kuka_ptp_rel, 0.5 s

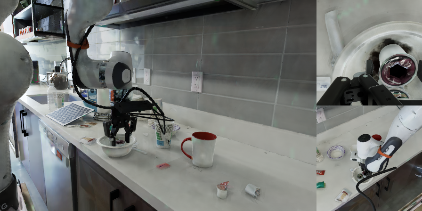R joints 25 18 7 -136 -6 154 -56, 427 277 50, 1 1 -100, -100 -4 -1, 59. Camera 29 -424 366, 63 75 -20, 77 -63 3

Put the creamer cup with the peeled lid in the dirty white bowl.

PTP_REL {A1 -0.96, A2 -3.96, A3 0.54, A4 -0.53, A5 2.11, A6 -3.50, A7 0.97}
GRIP(60.2)
